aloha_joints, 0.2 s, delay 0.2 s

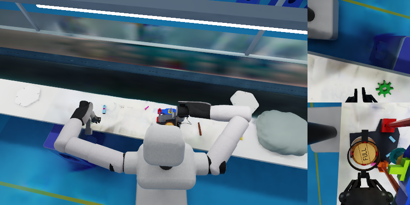R joints 100 38 -115 -116 57 65 29, 314 -101 140, 0 1 -100, 100 -2 0, 13. L joints -94 73 124 -70 79 -62 2, 357 525 73, 0 -1 -100, -10 99 -1, 12. Camera -113 34 1297, 47 3 -88, 2 -100 -2
[-1.636, 1.272, 2.169, -1.224, 1.383, -1.088, 0.030, 0.17, 1.738, 0.671, -2.015, -2.019, 0.999, 1.128, 0.515, 0.19]

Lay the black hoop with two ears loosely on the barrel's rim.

[-1.483, 1.117, 2.212, -0.752, 1.720, -0.975, 0.594, 0.16, 1.813, 0.638, -2.105, -2.013, 1.105, 1.066, 0.445, 0.00]
